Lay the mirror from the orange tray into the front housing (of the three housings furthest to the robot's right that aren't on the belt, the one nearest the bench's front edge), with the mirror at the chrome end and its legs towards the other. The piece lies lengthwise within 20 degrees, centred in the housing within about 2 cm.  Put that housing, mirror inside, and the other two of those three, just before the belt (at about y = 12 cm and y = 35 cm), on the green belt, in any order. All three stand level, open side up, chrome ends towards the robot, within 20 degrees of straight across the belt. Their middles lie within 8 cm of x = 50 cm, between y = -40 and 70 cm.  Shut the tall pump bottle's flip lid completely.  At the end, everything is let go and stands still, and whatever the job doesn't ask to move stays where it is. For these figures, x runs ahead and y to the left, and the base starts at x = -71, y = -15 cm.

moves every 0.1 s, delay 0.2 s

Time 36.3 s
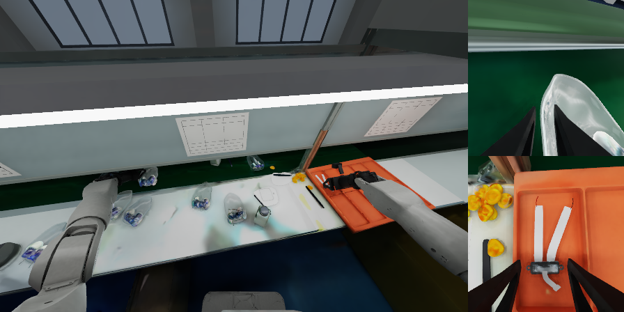C545 R635672366483583553597506523060e652611230 L352679393527553580595474485022e399617266 E500544

R508499489509494501500
R503503494
R496501499
R496499500
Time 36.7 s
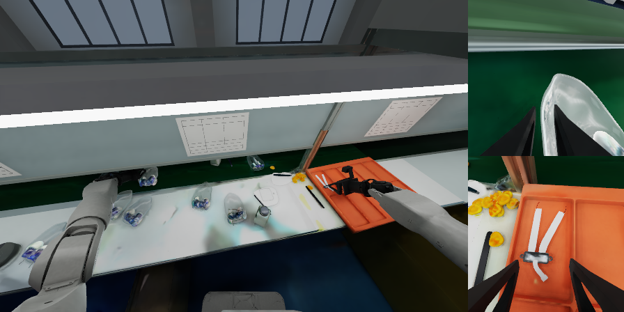C545 R640670362475573564594504533063e659603222 L352679393527553580595474485022e399617266 E500544

R498498501
R498498501
hold
hold
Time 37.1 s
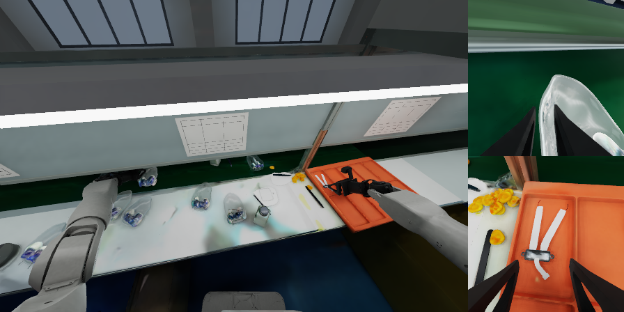C545 R639671362475573563594504533063e659604222 L352679393527553580595474485022e399617266 E500544

hold
R494503502500504500500
R488507504499507500500
R485514504499506501500
R488515504500503502500
R494514503
R500511502
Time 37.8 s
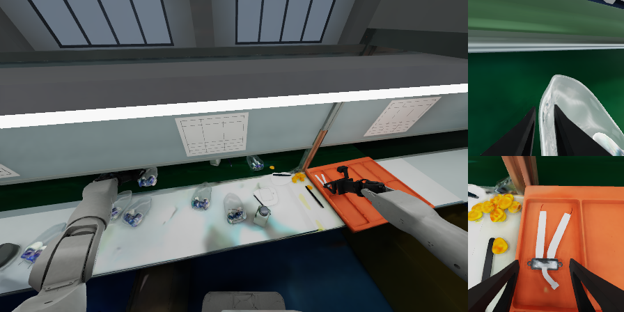C545 R636672364478573565596504528063e657607223 L352679393527553580595474485022e399617266 E500544

R502507503
R502509501
R502511500
R500512498
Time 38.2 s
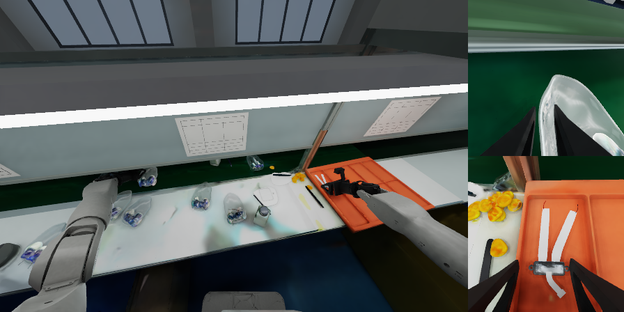C545 R634676364477572565596506527063e654610224 L352679393527553580595474485022e399617266 E500544

R499511499
R499509498
R499506498
R499506497
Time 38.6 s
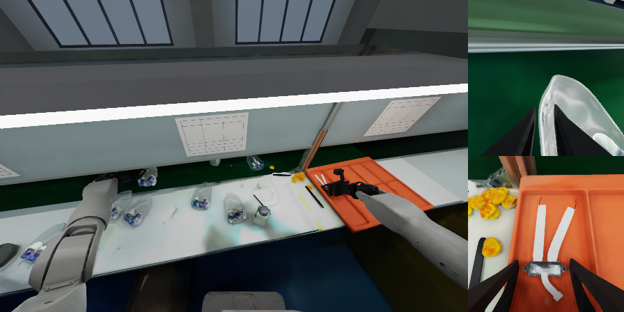C545 R635678365479572566596505526063e654611224 L352679393527553580595474485022e399617266 E500544

R499506498
R499506498
R499505497
R500505497
R499503498
R499505499
R499507499
R499506498
R499506497
R499506497499500500490
R499506497499500500490
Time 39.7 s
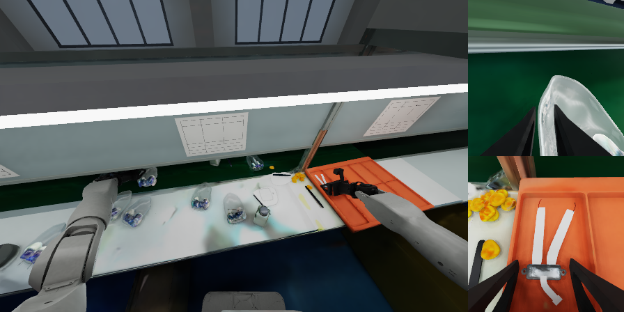C545 R635678366478572566596505526063e653612225 L352679393527553580595474485022e399617266 E500544

R500506497498501499493
R501506497
R501506497
R501506497
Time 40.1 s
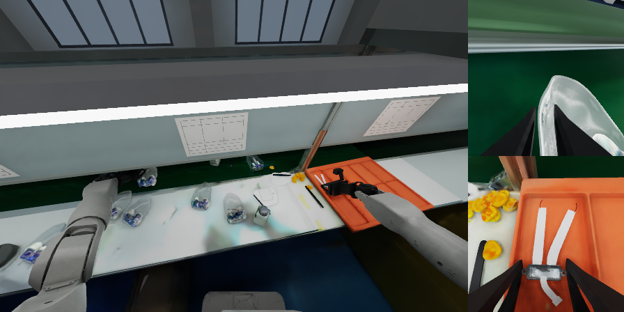C545 R634678366478571566596505527053e653612225 L352679393527553580595474485022e399617266 E500544

R502506497499500499484
R502506497499500499484
R502506497499501499486
R502506497499501499486
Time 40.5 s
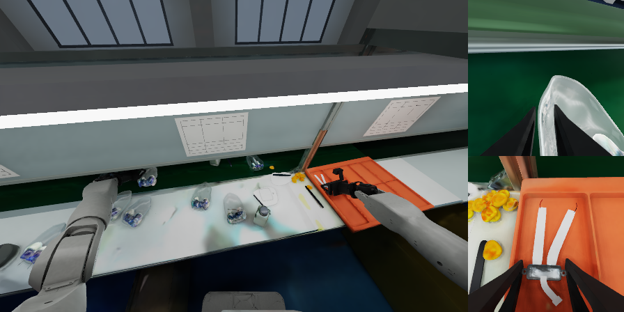C545 R634678366478572566596505527052e653612225 L352679393527553580595474485022e399617266 E500544

R502506497499501499486
R502497497
R502488497
R502474497
R502462498
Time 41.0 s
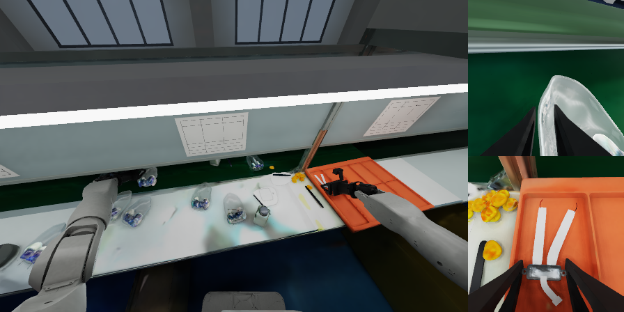C545 R634678366478572566596505526052e653612225 L352679393527553580595474485022e399617266 E500544

R504469500
R505484501
R504497501
hold
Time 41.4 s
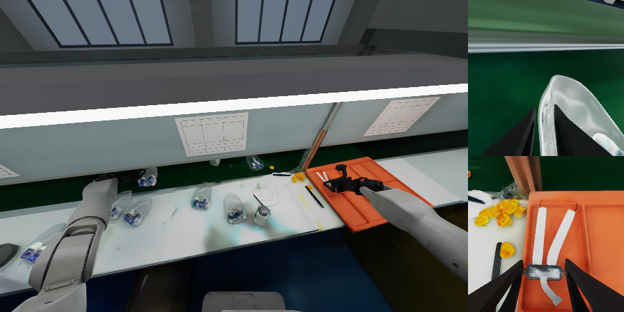C545 R634669365479573565596505526052e656608223 L352679393527553580595474485022e399617266 E500544

hold
R502496501
R501497500
R501498501
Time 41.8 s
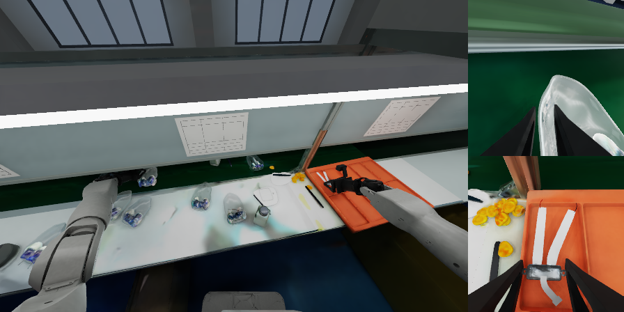C545 R634670364479573565596505526052e656607223 L352679393527553580595474485022e399617266 E500544

hold
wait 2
R487494496500499500490 L498495497502499500500
R475489492500498500490 L496490493504499500500
R464487488500496501490 L494492487504499501500
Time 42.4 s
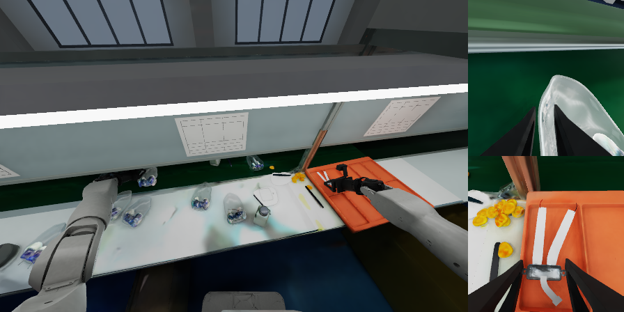C545 R634669364479573565597505526052e656607223 L352678393527553580595474484022e399617265 E500544

R464489487499496500490 L489497482502499502500
R467490487499497499490 L488497480502499503500
R477493492 L491498486
R476493492500498501490 L492500485501500503500
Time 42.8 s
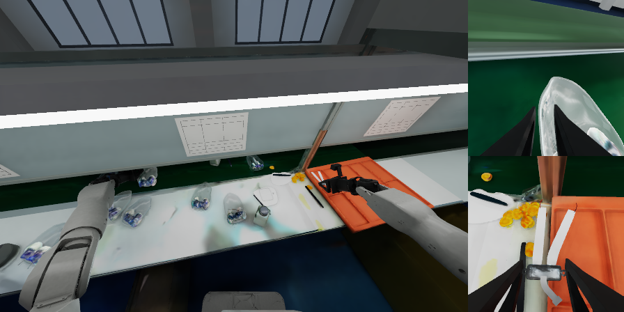C545 R621665361477573564595505529052e657607221 L351674389526548583596477483022e397621258 E500544

R472493490500498500490e502497499 L491499483501500505500
R465491488500497500490e502496500 L489500478501499507500
R474493492500497501490 L491503482500499505500
R478492494500498500490 L498503481499500503500
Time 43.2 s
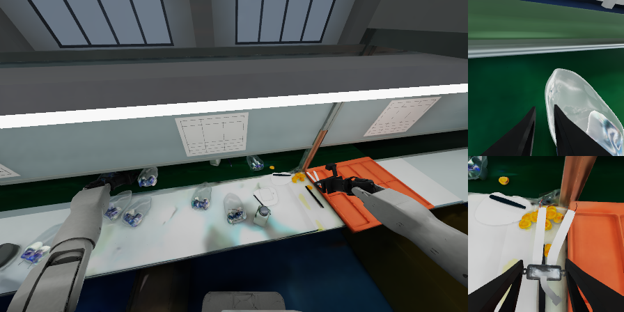C545 R613661358476573564595505530052e657607220 L348673385524548584597481483022e395624251 E500544

R473490493500498499490 L502499481500500504500
R463488490500496500490 L504499476500500505500
R471491494501497502490e502496505 L501504480499500503500
R475492495501498501490e503494506 L504505481499500502500
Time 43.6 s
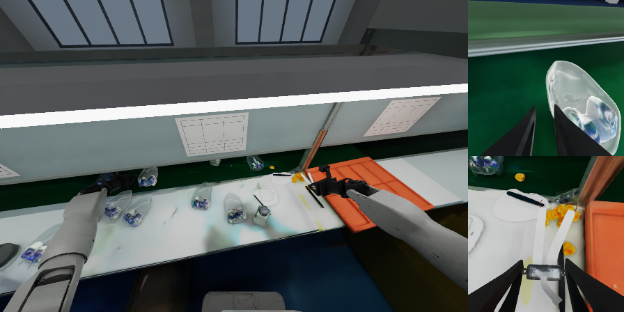C545 R601659353474575562594504534052e657607220 L348672378520548585598489483022e393627240 E500544

R473490493500498499490 L507501481499500503500
R469485493501498499490 L510499477500500503500
R474487496501498501490 L507504482
R472492494500497502490e500498508 L508505482499500502500
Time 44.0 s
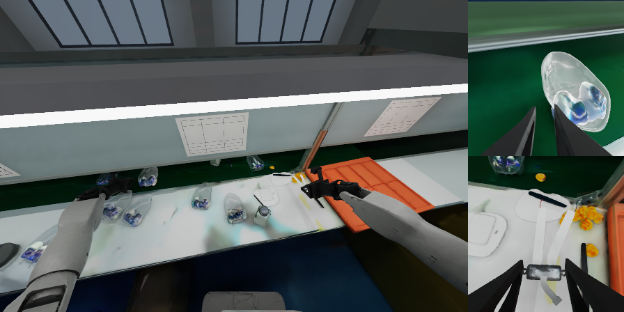C545 R591659349473575560593505537052e657607221 L349672372518549585598492484022e392630232 E500544

R470493491e500497510 L510501482499500503500
R466487492501497500490 L514499479499501504500
R477485498502498500490 L510505483
R475489497501498500490 L517503484498501500500
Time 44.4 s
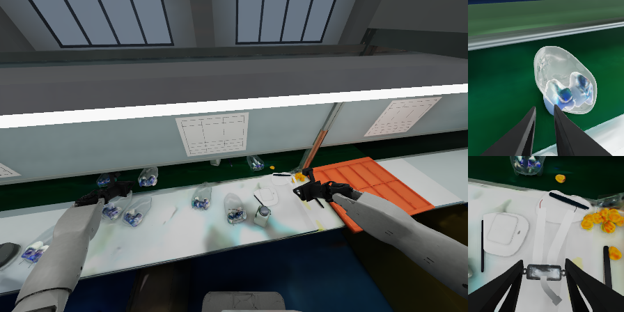C545 R579657345470576558592506540052e656608224 L352671366516550585599497483022e391632222 E500544

R469492492500497500490e497500512 L526497484498502499500
R462490490500497501490e496500515 L533494480497503498500
R473487495501497501490 L523499485497502498500
R479484500503498500490 L523499487497502498500
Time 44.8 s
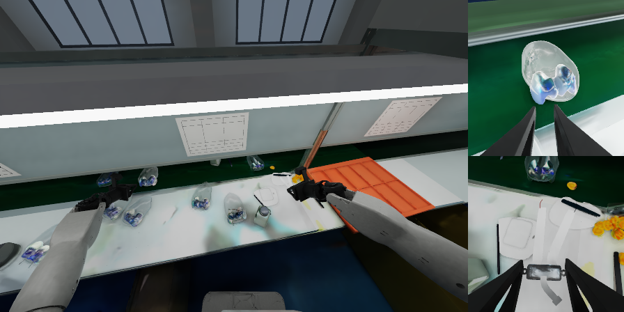C545 R567653342468576557590506543052e653611227 L360670359517552584598498481022e392633213 E500544

R473488496 L527496487497502498500
R464489491501497500490e492503517 L535491485498504498500
R467492491500496502490e498495518 L525497488498503499500
R472490494501497501490 L524500488497502499500
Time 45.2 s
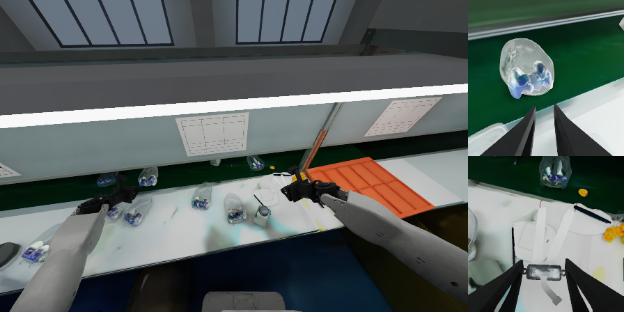C545 R558649340468575558589504545052e651612231 L370667354521554581597496478022e392634207 E500544

R476484499503499500490 L528498486497502498500
R466488493501498501490e489505519 L535496484497503498500
R469494489499497502490e495498518 L525499489498502498500
R472493492500497501490 L524500489498502498500
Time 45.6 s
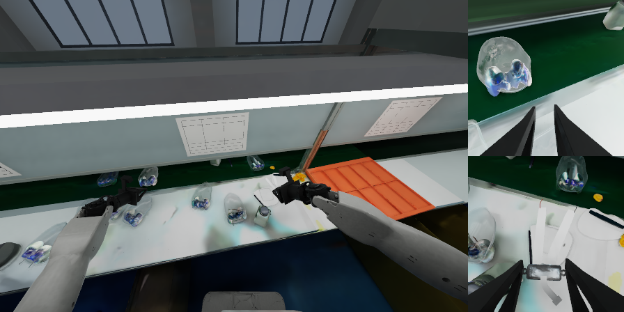C545 R548647337466575557588504547052e649613236 L380666350524557579597494475022e394635202 E500544

R474488498503499500490 L529500487498501499500
R465493492 L537500484498502498500
R469498489e491501518 L527502488498502498500
R469499487499497501490e493497520 L525503488498501499500
